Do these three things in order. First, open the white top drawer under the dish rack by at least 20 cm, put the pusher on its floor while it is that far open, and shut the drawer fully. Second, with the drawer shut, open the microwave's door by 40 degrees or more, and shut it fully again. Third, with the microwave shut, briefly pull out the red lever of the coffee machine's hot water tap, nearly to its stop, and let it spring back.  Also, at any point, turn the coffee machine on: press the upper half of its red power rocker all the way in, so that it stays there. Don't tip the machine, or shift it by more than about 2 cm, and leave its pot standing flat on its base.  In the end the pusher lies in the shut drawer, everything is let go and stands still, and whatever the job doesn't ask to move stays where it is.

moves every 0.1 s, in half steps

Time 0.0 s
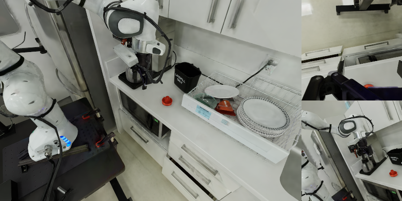C545 R484611385486599493446498584084e389502348

R512518490506506499466
R523534481510514497466
R535554469517522496468
R544568460523528495478
R542566462523526495487
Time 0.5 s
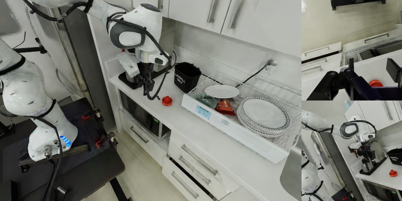C545 R488617382488599500453494588055e391502349

R544568460523526495495
R546568462523528495500
R546564464523526495500
R548568462523526495500
R550570459523526493500
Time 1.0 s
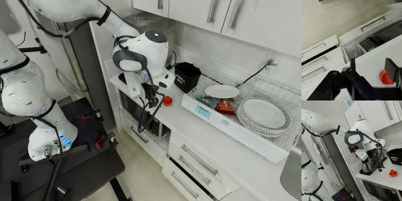C545 R496630375492598516470482594051e399503350

R548566460521526493500
R548570459521526493500
R551572457521526493500
R550566459519524495500
R557568456519526495500
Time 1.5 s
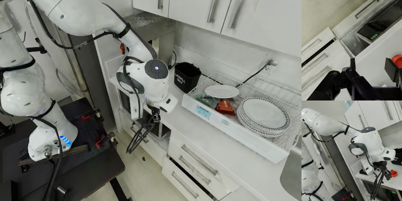C545 R503643367501595532488468594051e412507354

R565568455521526493500
R565566457519526493500
R567570453519526493500
R567572455521526493500
R566568463521524493500
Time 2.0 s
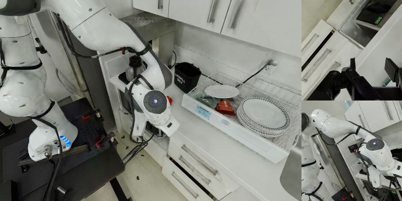C545 R512656359512590543504457590051e426513357

R566570463523524493500
R568572463525524492500
R565566467525524492500
R568570463525524492500
R570570464525526492500
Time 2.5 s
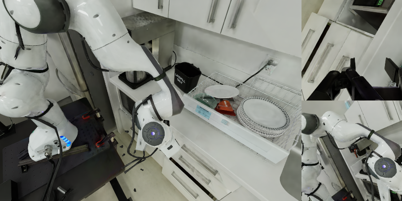C545 R519667352522584550516446583051e439522355

R568566465523524491500
R568570463525526492500
R570572462526526490500
R568568463526526490500
R568570461526526490500
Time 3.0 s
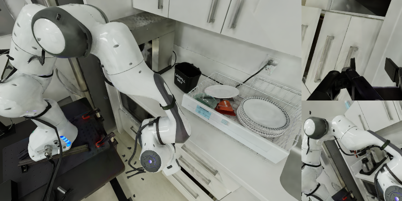C545 R527679345534576556528435571051e451534349

R570572460526528490500
R568566461524526489500
R570570462524526487500
R572572462526526488500
R570570462524526487500
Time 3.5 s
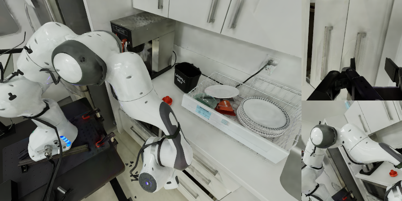C545 R537693337548565559537424554051e459549341

R573574470524524485500
R578576479524520485500
R579576485522518485500
R568560490518514486500
R561552497516510486500
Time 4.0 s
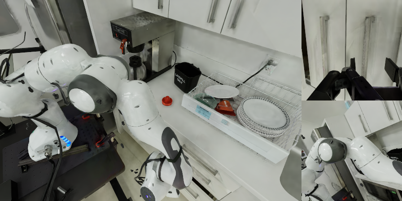C545 R545704335557556560539417541051e463565334

R556542502514506486500
R554534506512504488500
R548530505510504487500
R544526502510504489500
R538520501510504489500
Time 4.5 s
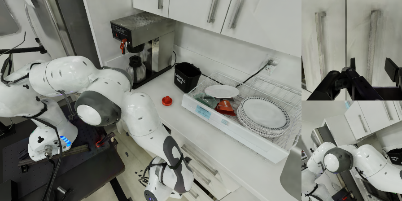C545 R552712337561550562535413535051e465576332

R535516499509504491500
R533514499509504491500
R531512498509504491500
R531512498509504491500
R527508498507504493500
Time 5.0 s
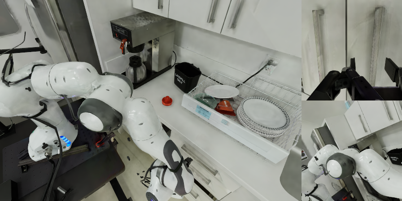C545 R554715337562547562533412533051e465581331

R523504497507504495500
R519500495505504495500
R517496494505504495500
R517494494505504495500
R515496494505504495500
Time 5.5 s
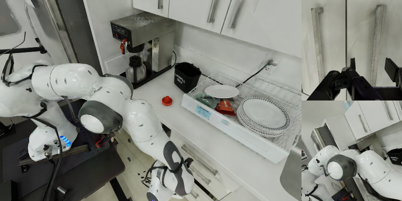C545 R555716337563546562533411533051e465582331

R513496496505502497500
R507500497
R504500499
hold
hold
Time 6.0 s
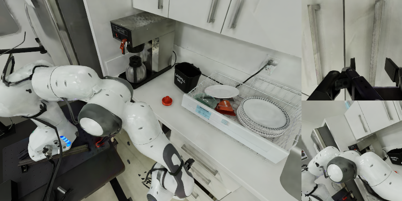C545 R557715337565544563531410531051e465584330

hold
hold
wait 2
R512508512
R527516524
R541518538
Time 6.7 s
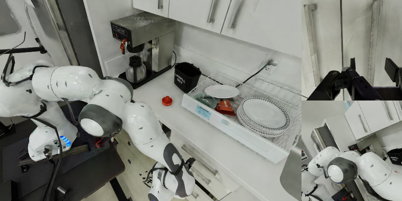C545 R559715338565543563531409529051e465585330

R548522545
R543522539
R534518527495502503500
R526514516495502503500
R519512507493504503500
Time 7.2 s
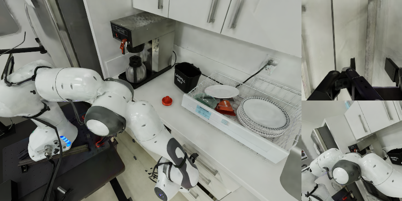C545 R565716345564542564530409529051e466589333

R514510502493504503500
R508512499493502503500
R506512499495502503460
R504512499495502503460
R502512498495502503460
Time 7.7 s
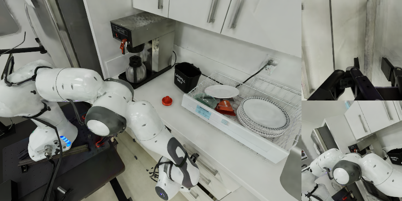C545 R566716345564542564531409528039e466589334

R502512498493502503460
R502510500496502501469
R502506502496500501478
R500506500498500502484
R500506500498500502484
R500506500498500502484
R500506500
R500506500
R500506500
R500506500
R484506486
R468504469
R447504448
R424504426
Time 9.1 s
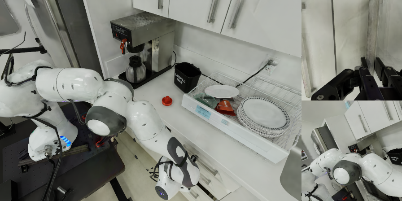C545 R566717345564543563531410529016e465589334

R411504414
R397504400
R390504393
R390504393
R390502393
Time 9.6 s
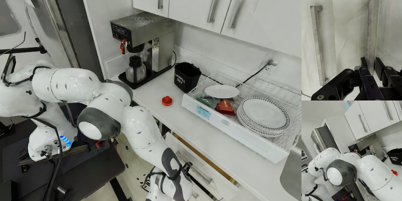C545 R554717333564542564531409528016e464586327

R392502395494502501490
R396502398494502501490
R395502400494502501490
R395502400494502501490
R399502403494502501490
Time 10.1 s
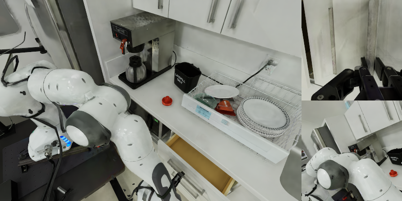C545 R542717322564542564531409528016e462583321

R403502405494502501490
R408502410494502501490
R417500419494502501490
R427500429494502501490
R440500441494502501490
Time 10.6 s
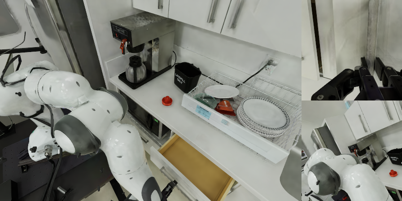C545 R530717310564542564531409528016e458582314

R447500448494502501490
R452500453494502501490
R456500455494502501490
R456500455494502501490
R456500455494502501490
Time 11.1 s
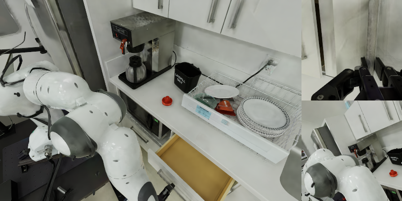C545 R527717307564542564531409528016e457582312

R454500455494502501490
R454500455494502501490
R458500457494502501522
R463500462494502501522
R466500467494502501522
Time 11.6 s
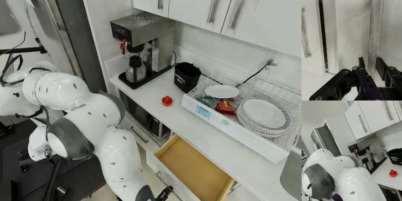C545 R524717303564544563532410530028e457582311

R471496478496500499514
R477492491498500500506
R487490506
R498486516
R503484519
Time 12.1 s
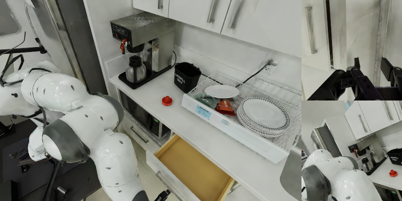C545 R520718299565545561533411531038e455582309

R506484515
R505488511
R501494504
hold
hold
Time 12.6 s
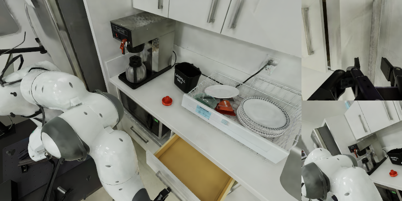C545 R521716301565544562532410531038e456580310

hold
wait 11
R489488490
R479476481497498504500
R477442493488498512500
R480408509481500521500
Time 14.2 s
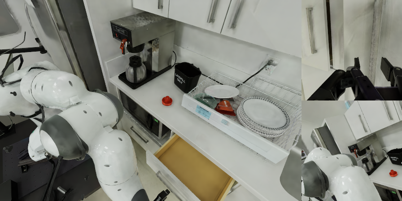C545 R518715298563548561534412534038e456576311

R485374532473500531500
R486354553466502540500
R486350581466502542521
R481356604466504542521
R473396587478506529519
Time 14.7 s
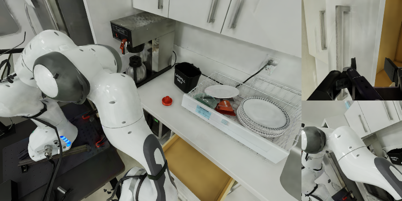C545 R521693307550571550549429551053e456549330

R470424585482506524510
R469448576487506518500
R473458575487506518500
R480466556492506513500
R489464565490506513500
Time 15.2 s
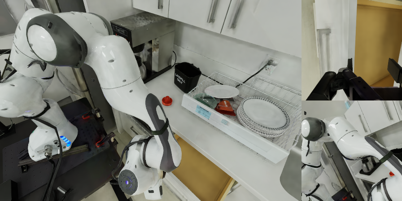C545 R519686321543579543555439557059e451536344

R493464574490506513500
R496462584488506514500
R494466568492504511500
R494464572490504511500
R494464572490506513500
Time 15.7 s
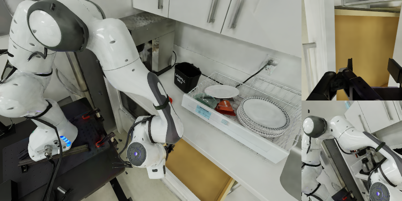C545 R521682335538584538559446560059e448531352

R494460580488506512500
R493466564490504511500
R492464570490504511500
R492464570490504513500
R495462578488506512500
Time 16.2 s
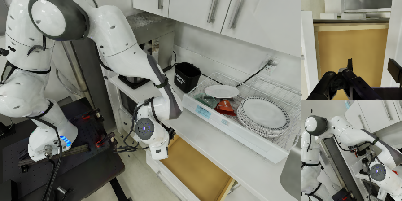C545 R522678348532589533563454563059e444527360

R495466562491506509500
R494464568491504509500
R494464570488504510500
R495462576488504512500
R495466560491506509500
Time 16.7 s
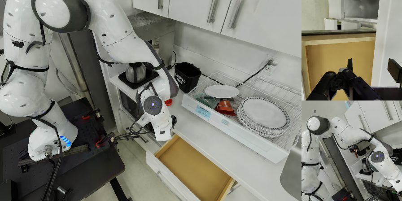C545 R523673362526593528565462566059e440525367

R495466566491506507500
R494466568489506508500
R497462576488506510500
R498466558491506507500
R499466561491506507500
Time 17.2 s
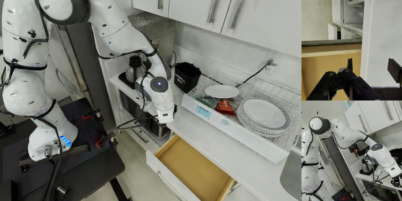C545 R524669377520596522567470568059e436523374

R501466563489506506500
R504462573489506508500
R501468561493504507500
R504470571495504507500
R506472574494504511500
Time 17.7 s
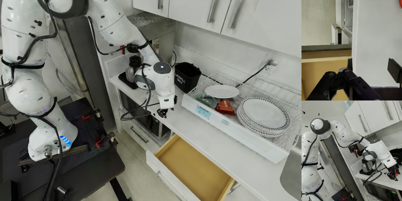C545 R524665389516598514569478569059e432522381

R508470584494504513500
R509478566495504509500
R512486570493504509500
R512496572492504511500
R514498585490504513500
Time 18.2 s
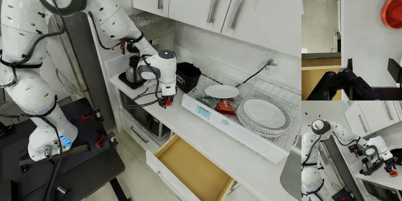C545 R524661403510599511570485570059e428523387

R517502567491504509500
R516506571491504509500
R515510575490504511500
R517512579490504511500
R519510567491504509500
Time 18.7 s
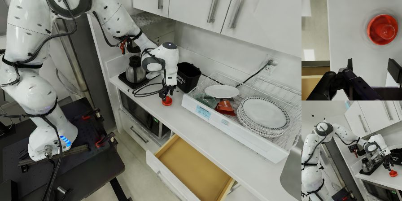C545 R525661417505600506571492570059e428527394

R518512559491504507500
R515512551491504507500
R513512546493504507500
R512510542493502505500
R511510536495502505500
